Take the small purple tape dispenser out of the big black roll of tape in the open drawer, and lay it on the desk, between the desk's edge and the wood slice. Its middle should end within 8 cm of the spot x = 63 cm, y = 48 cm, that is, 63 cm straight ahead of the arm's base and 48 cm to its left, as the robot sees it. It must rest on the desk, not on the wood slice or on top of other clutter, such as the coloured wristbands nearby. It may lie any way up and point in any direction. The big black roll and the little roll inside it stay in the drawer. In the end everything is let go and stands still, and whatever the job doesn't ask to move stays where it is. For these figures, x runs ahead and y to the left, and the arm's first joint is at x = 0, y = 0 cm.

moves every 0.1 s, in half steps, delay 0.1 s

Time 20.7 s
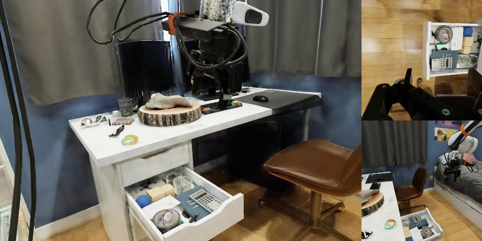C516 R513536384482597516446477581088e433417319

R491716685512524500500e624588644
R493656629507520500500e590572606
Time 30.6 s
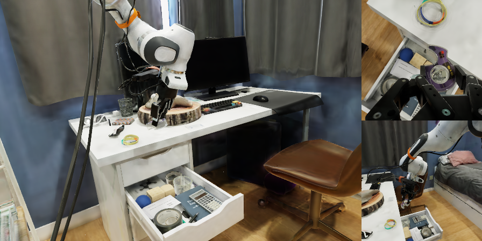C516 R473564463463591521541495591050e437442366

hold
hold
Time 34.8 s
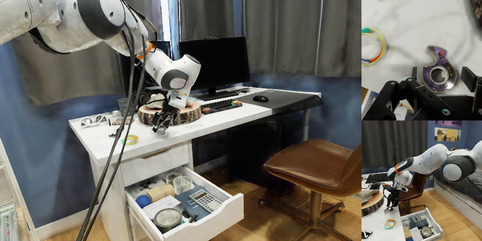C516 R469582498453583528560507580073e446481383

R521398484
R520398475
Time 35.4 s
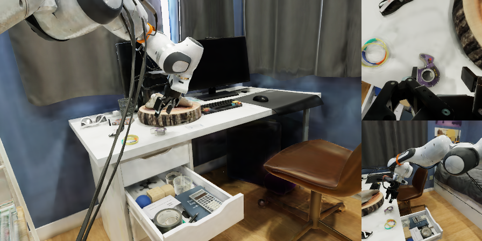C516 R473566500453582531560504580073e446474381

R499496465490502499500
R498494468490502499500
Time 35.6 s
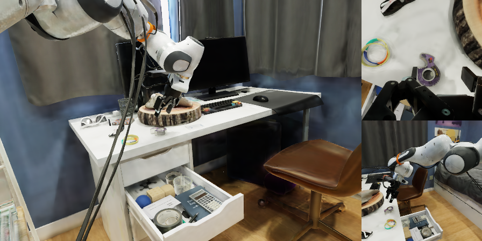C516 R473566500452582531560505580073e447474381

R499490472492500498500
R500490474492500498500
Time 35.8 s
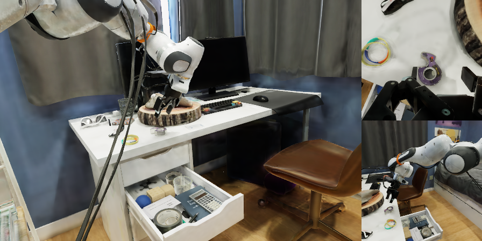C516 R473566499452583530560505580073e447473381

R498494478493500500500
R495502482
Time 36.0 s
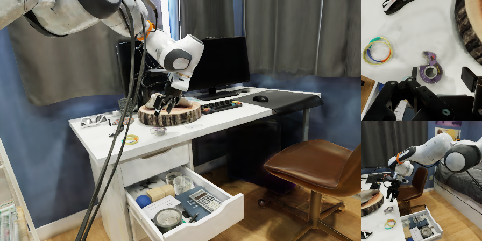C516 R473564498453583529560506580073e446471380

R497508488
R497510495
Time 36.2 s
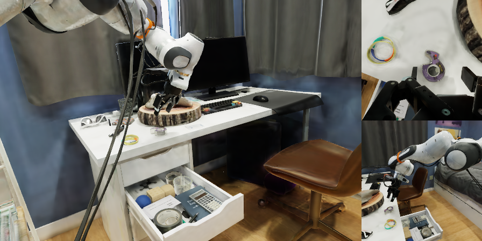C516 R473564496452583528560508580073e446470380

R500508500
R500504504
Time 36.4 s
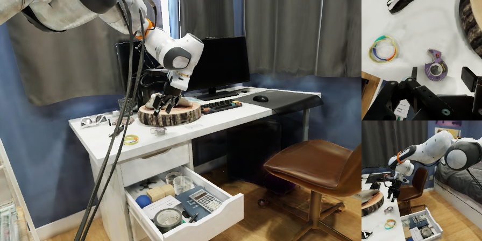C516 R473565495452584527560508580073e446469380

R503502505
R503500505
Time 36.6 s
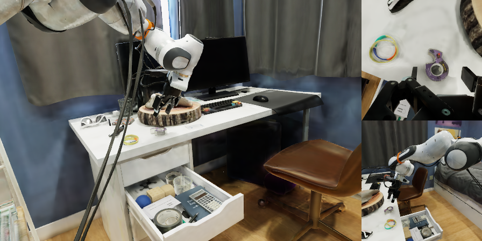C516 R472565495452584527560508580073e446469380

R503500505
R502500506
R502500506
R502500506
R502500506
R502500506
R502500506
R502502506
R503502505
R502504503
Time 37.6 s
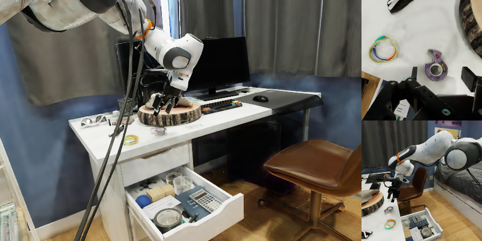C516 R473564495452584527560508580073e446469380

R502504503
R501506502
R501504502
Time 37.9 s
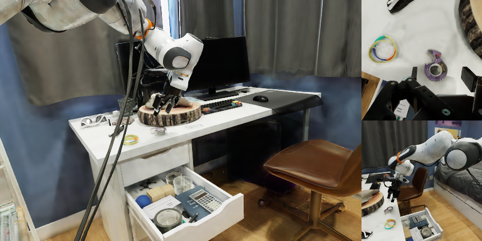C516 R473564496453584527560508580073e446470380

R501504502
hold
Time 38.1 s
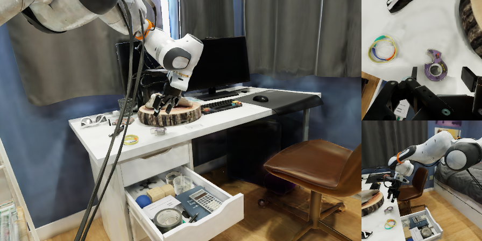C516 R473565496453584527560508580073e446470380

hold
hold
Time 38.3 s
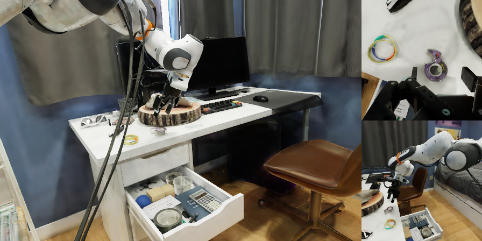C516 R473565496453584527560508580073e446470380

done
